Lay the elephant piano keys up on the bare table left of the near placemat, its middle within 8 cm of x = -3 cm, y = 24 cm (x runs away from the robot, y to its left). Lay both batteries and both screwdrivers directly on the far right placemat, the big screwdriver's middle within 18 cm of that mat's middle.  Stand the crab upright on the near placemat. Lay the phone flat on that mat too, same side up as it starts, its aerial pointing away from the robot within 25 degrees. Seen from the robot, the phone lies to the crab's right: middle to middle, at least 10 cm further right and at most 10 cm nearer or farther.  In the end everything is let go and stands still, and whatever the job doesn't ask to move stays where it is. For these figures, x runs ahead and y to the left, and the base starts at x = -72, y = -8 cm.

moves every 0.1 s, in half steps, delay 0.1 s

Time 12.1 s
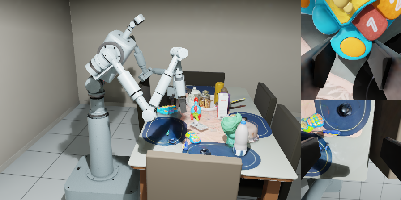C520 R546637586518598500491502400088e498634558 L549712773500600500429500570047e493648839 E500553

L500502500500500500510
hold
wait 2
R497522514500504502500 L500472500
R494544527500506504500 L500444500
R489570541502508506487 L513416487
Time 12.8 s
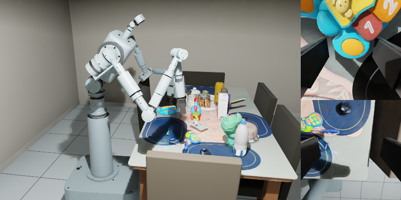C520 R545640587516599499489501401088e497636559 L548708773499600500429499571062e495647838 E500553

R488588551503512508487e460540503 L526396478
R484598555503514510487e458536495 L542398465
R480604556501512510490 L551406456
R480604558501514510487 L545432461
R480604562501514510490e465532511 L538452469e532500444
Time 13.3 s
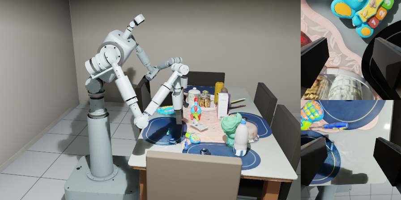C520 R542667603509600500475502403061e487648564 L558682765501600500429500571062e509641830 E500553

R480602562501512510487e470522500 L519476483e509516453
R480600560501512510490 L505494490
R480592560501514508489
R480586560501512508491e489514511
R485564547500508506492e503496492 Le491518481
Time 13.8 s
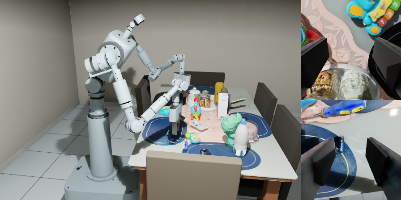C520 R538691618503600500463501407043e480655569 L560679762501600500429501571062e512642823 E500553

R488544531498506504495 Le488522475
R493522515
R498506504e505494492
Re505492490
hold
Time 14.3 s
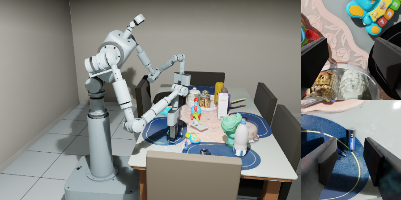C520 R536699625500600500459500409037e480655569 L560679762501600500429501571062e511644821 E500553

hold
hold
hold
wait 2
R498522498
R498544496500504500500
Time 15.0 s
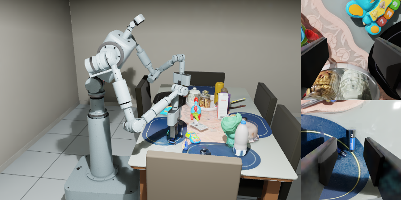C520 R537699625500600500459500409037e480655568 L560679763501600500429501571062e511644820 E500553

R496550496e496490468
R496548498e505480460
R498540496
R498534496
R500518500500502500463e507488483
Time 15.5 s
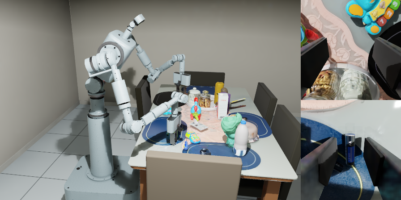C520 R536711624500600500458500409037e479654563 L560679763501600500429501571062e511644820 E500553

R498504498500502502463e511484483
R500500496500500500481
R502500500500500500488
R500498500500500500488
R500498500500500500488
R500480498
R500456502
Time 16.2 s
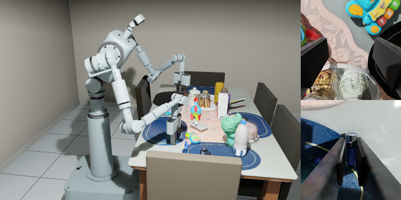C520 R536712623499600500457500410013e480652561 L560679763501600500429501571062e511644820 E500553

R502448502e531470482
R502446500e534466477
R506468496
R504492500
R500500500
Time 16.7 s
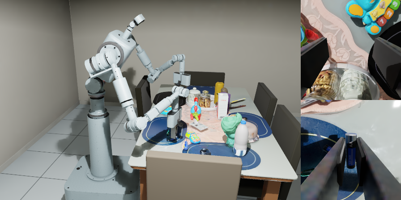C520 R536702624500600500457500410013e486646557 L560679763501600500429500571062e511644820 E500553

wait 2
R516494477500498500490
R533488455500496500490
R551486430500494500490
R564486411500492500490
R571490401500494500490
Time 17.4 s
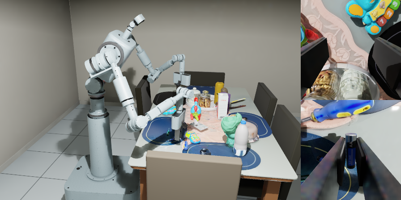C520 R544700613499600500462500408013e487642552 L560679763501600500429500571062e511644820 E500553

R575494396498494498490
R573498396498494498490
R573500398500492500490
R569514403500492500490
R567528405500494500490
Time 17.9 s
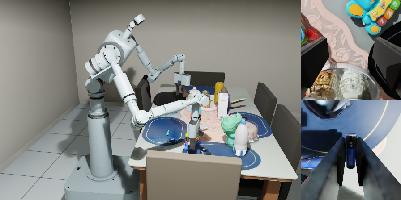C520 R566701583500600500470500405013e490632544 L560679763501600500429501571062e511644820 E500553

R543544437500494502490
R520556466
R507546485
R500534500
R498520500500498500514
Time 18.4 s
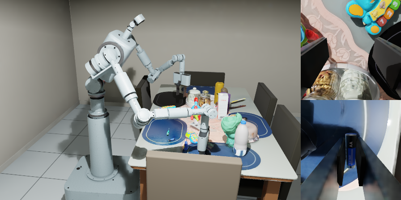C520 R573711573499600501472500404013e491630544 L560679763501600500429500571062e511644820 E500553

R498506500500498500514
R500502500500500500506
hold
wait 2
R500474500500498500500
R500448500500496500500
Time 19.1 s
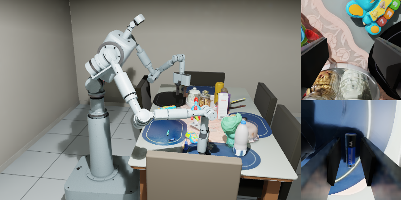C520 R572712574499600500473500404027e491630544 L560679763501600500429500571062e511644820 E500553

R490426523500482498500
R477414540500472498500
R459434565500468500500
R446460586500466500500
R439482597500466498505
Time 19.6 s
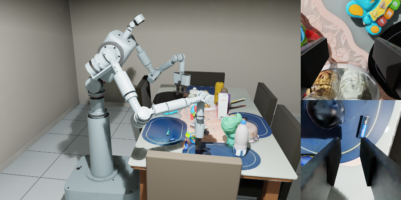C520 R566694584500600500493500400027e492627541 L560679763501600500429500571062e511644820 E500553

R437496599500468498505
R435500601500470500500
R437502599500472500500e505534540
R437508601500472500500e505538546
R437512603502470500500
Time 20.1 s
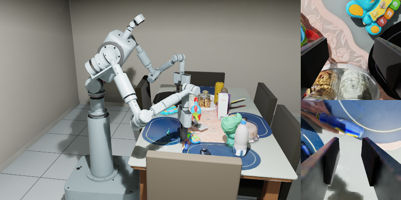C520 R548693611500600499523499403031e492634548 L560679763501600500429500571062e511644820 E500553

R439518595502472500500
R444520586500476502500
R457520565500482502505
R470518548500486500505e495528535
R486510523500492500500e494520523
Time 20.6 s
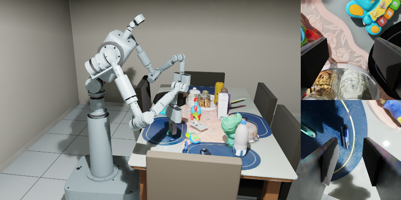C520 R534699633499600499544499410036e494641559 L560679763501600500429500571062e511644820 E500553

R496502506
hold
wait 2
R502520500500498500500
R504542498500494500500
R502552496500494500500
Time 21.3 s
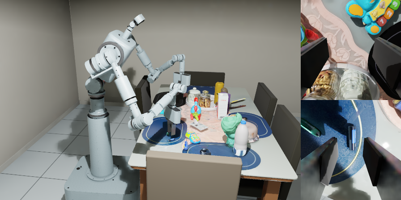C520 R533701635500600500547500412036e493643562 L560679763501600500429500571062e511644820 E500553

R502554496500494500500
R500544496
R498532498
R498516500500500500464
R498504500500500500464
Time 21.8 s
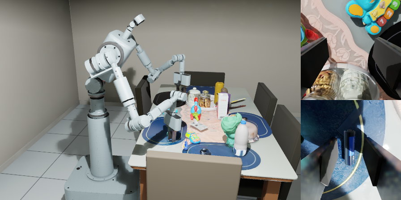C520 R534712634500600500550501413027e490646561 L560679763501600500429500571062e511644820 E500553

R500500500500500500482
R500500500500500500488
R500500500500500500488
R500500500500500500488
R500478500
R500456500
R502448502
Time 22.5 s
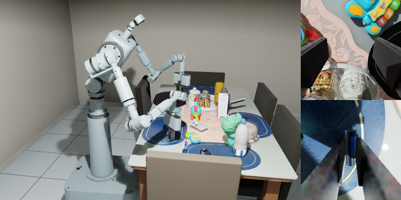C520 R533710634500600500550500414013e490645561 L560679763501600500429500571062e511644820 E500553

R502446502e511494507
R502470502e505500508
R502494502
hold
hold
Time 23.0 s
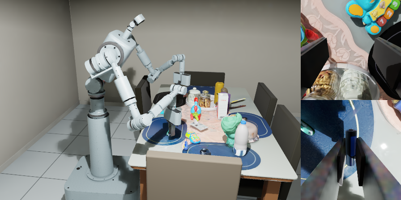C520 R534702633500600499550499414013e492643561 L560679763501600500429500571062e511644820 E500553

R525494488
R552488476
R585484462500504500490
R607486452
R616492447498504500490
R618496447
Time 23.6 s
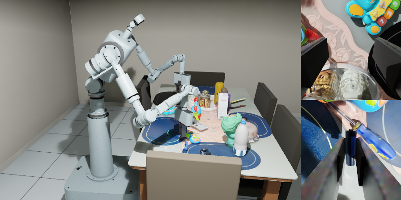C520 R553700624499600499549499413013e499637561 L560679763501600500429500571062e511644820 E500553

R614510447500506500490
R613520452500506498490
R574542465
R537558481
R516548495
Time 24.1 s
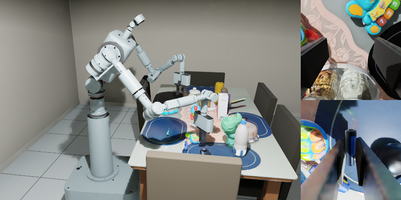C520 R580706613501600499546499411013e507629565 L560679763501600500429500571062e511644820 E500553

R500538500
R498522500500502500514
R498506500500502502514
R500502500500500502507
hold
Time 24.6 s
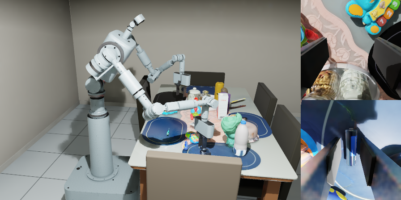C520 R581713613499600499545500411027e508631568 L560679763501600500429500571062e511644820 E500553

hold
hold
R500470500500496500500
R500442500500492500500
R479422520500474498500
R455412539502458498500
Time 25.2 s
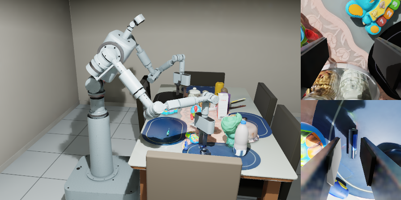C520 R580705615500600499551500414027e508629567 L560679763501600500429500571062e511644820 E500553

R432436561502454498506
R415466578500452498506
R404488583500454500500
R404498585500456500500
R404508583500458500505
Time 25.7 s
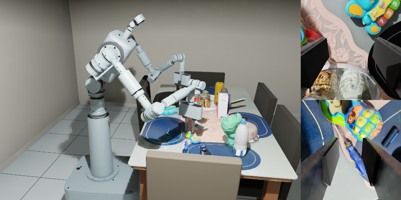C520 R559693632501600499582499443032e507631565 L560679763501600500429500571062e511644820 E500553

R404510585502460500505e477552548
R408516581500462500500e472560556
R410522581502464502500
R430522561502470502500
R453522540500480500500e479534536
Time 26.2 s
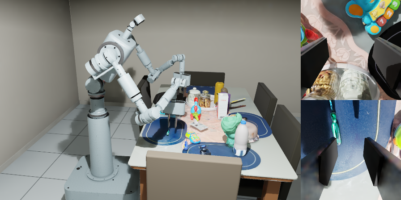C520 R534697653500600500597500476037e502641576 L560679763501600500429500571062e511644820 E500553

R477512520500490500500e482528525
R491502509
hold
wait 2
R502522498
R504542494500496500500
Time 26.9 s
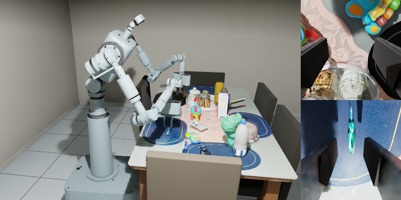C520 R529700658500600501599500483037e499645580 L560679763501600500429500571062e511644820 E500553

R501550492
R500552494498496500500e474522504
R498542498e476522508
R494534502
R498518500500500500463
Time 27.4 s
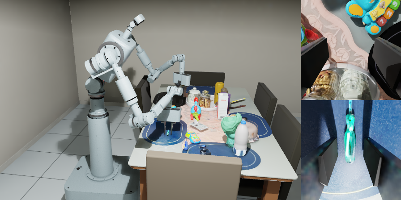C520 R529712656500600500599500486037e495649579 L560679763501600500429500571062e511644820 E500553

R500504498500500500463
R500500498500500500480
R500500500500500500487
R500500500500500500487
R500500500500500500487
R500478500
R500456500
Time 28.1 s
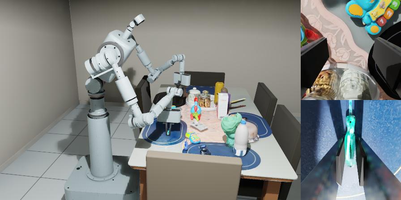C520 R529713656500600499599500486014e495649579 L560679763501600500429500571062e511644820 E500553

R502448502
R502448502
R502470502
R502492502
hold
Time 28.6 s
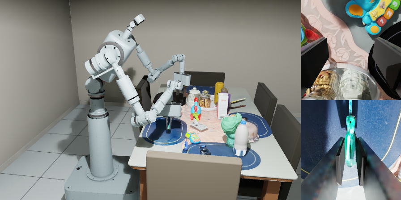C520 R530702656501600499599499487014e498647579 L560679763501600500429500571062e511644820 E500553

hold
R512494475
R525488452500502500490
R539488423500506500490
R549488404500506500490
R555492394498506500490
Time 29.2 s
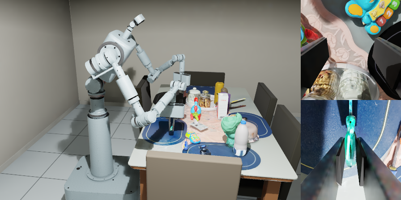C520 R535700645500600500599500484014e497644571 L560679763501600500429500570062e511644820 E500553

R556494390498506500490
R556496386500508500490
R556498388500508500490
R554502386498508500490
R554504388498508500490
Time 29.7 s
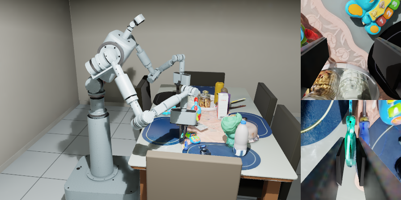C520 R550699615499600500598501479014e494636553 L560679763501600500429500570062e511644820 E500553

R553518394500506500490
R551528398500506500490
R531542434
R514556465
R505546486
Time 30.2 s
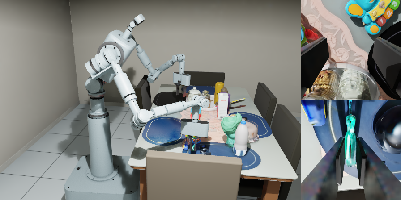C520 R563706591500600500596500473014e491632544 L560679763501600500429500570062e511644820 E500553

R498534498
R498518500500500500516
R498506500500500500516e494510506
R500502500500500500508e496508506
hold
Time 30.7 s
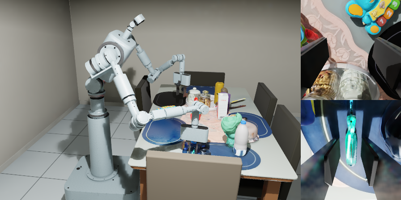C520 R563713591500600500596500473030e489634545 L560679763501600500429500571062e511644820 E500553

hold
hold
R500470500
R500440500500496500500
R495412520500488500512
R489396543500482500512
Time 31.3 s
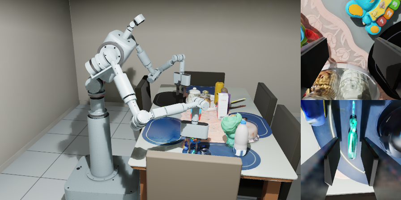C520 R562702592499600500597501477038e491633546 L560679763501600500429500571062e511644820 E500553

R480442578500482498512
R470494604500484498509
R471514590500486500506
R479518564500490500500
R489510535
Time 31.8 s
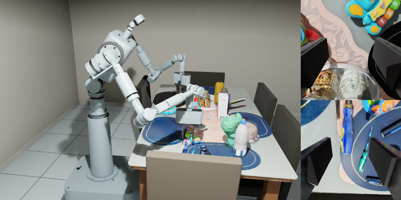C520 R556695612500600500600500491053e496633551 L560679763501600500429500571062e511644820 E500553

R497502510
hold
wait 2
R502524494500506500500
R501550488500512500500
R497556492500508500500
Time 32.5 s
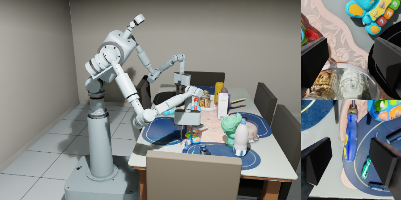C520 R555700614500600500599500490054e496635553 L560679763501600500429500571062e511644820 E500553

R498554496500504500500
R498546498
R498538500
R498520500500500502460
R498504500500500502460
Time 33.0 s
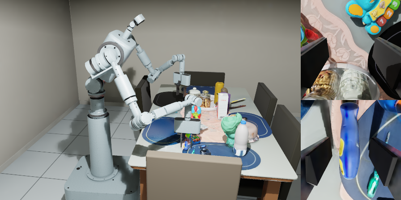C520 R555712613500600500599500485045e492639554 L560679763501600500429500571062e511644820 E500553

R500500500500500500472
R500500500500500500481
R500500500500500500481
R500500500500500500481
R500476500
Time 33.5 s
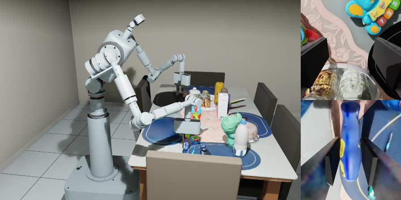C520 R555712613500600500599500485028e492639554 L560679763501600500429500571062e511644820 E500553

R500452500
R502442500
R504440500
R502466500
R502492502
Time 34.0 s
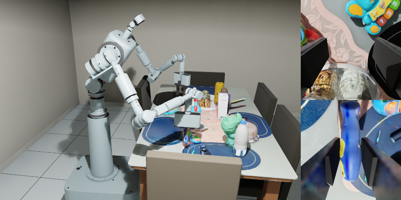C520 R555701613500600500599500486028e495636553 L560679763501600500429500571062e511644820 E500553

hold
hold
R519496483
R538494465
R560490444500504500490
R573492431500506500490
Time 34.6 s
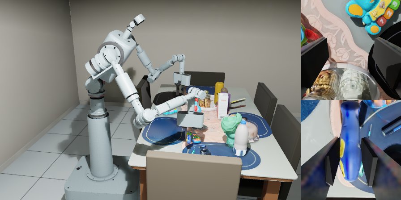C520 R560699608499600500599501486028e497633553 L560679763501600500429500571062e511644820 E500553

R581494424500506500490
R585494422500506500490
R586498418500506500490
R586502418500506500490
R579516426500506500490
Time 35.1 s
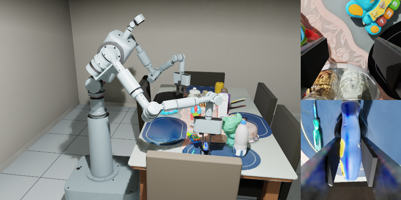C520 R585699584499600500598501480028e505623553 L560679763501600500429500571062e511644820 E500553

R573530431500506500490
R547540458
R519552483
R506544496
R500530500
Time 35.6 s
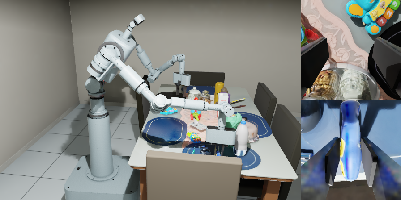C520 R596709574499600500597501477028e512617559 L560679763501600500429500571062e511644820 E500553

R500518502500500500516
R500506504500500500516
R500500500500500500507
hold
hold
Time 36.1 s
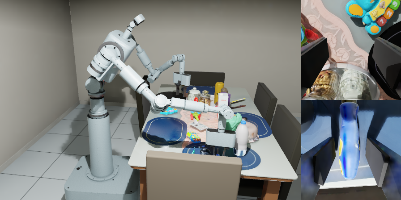C520 R597711574500600500597500477044e513618561 L560679763501600500429500571062e511644820 E500553

hold
R500472500
R500444500500498500500
R502412502500490500506
R502388500500486500506
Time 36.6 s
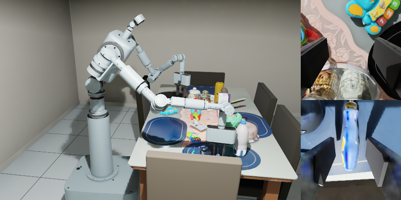C520 R596704575499600500598501480046e512616559 L560679763501600500429500571062e511644820 E500553

R497380514500484498508
R490380531500480498507
R476408560500480498509
R464432589500480498507
R455468604500480500508
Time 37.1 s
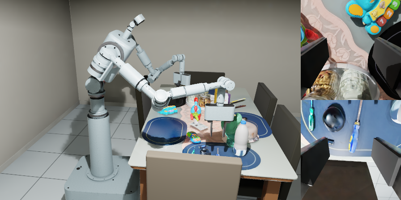C520 R591673587500600500600500498063e513611555 L560679763501600500429500571062e511644820 E500553

R452494614500482500506
R450514616500484500507
R450522616500482500506e501544546
R450538610500482500507e500548550
R454550608500484500506
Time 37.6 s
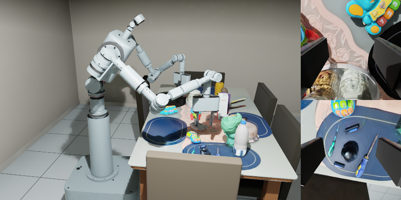C520 R579675614500600500599500513076e513618563 L560679763501600500429500571062e511644820 E500553

R457564593500484500507
R462572583500484500505
R472562558500488502500
R481548538500492502500
R489526517
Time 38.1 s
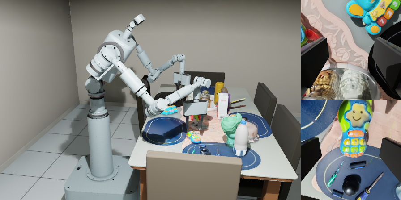C520 R569692637499600500596501527085e512628574 L560679763501600500429500571062e511644820 E500553

R496506504
hold
hold
R510528501500502498500
R520554505
R512558501500502500500
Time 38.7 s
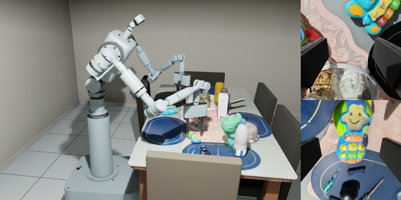C520 R571699637500600500597500526085e511630575 L560679763501600500429500571062e511644820 E500553

R502554502
R498550498
R498544500
R498524500500500502460
R498504500500500502460
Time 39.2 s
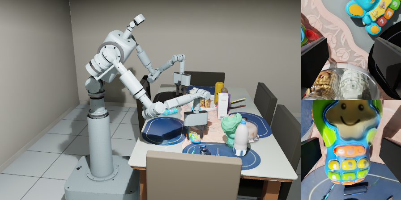C520 R572710637500600500597500525077e509634577 L560679763501600500429500571062e511644820 E500553

R500500500500500500470
R500500500500500500477
R500500500500500500477
R500500500500500500477
R500478500
R500456500
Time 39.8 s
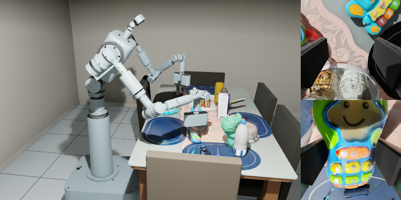C520 R571710637500600500597501525062e509633578 L560679763501600500429500571062e511644820 E500553

R502448500
R502446500
R502470500
R502494500
hold
